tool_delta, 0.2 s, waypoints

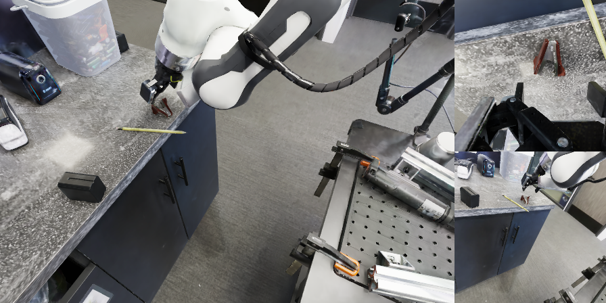R -167 454 549, -39 87 31, -62 0 -78, 70. Camera 535, 0 79 62, 100 0 0

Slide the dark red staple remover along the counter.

R500498503500499502501
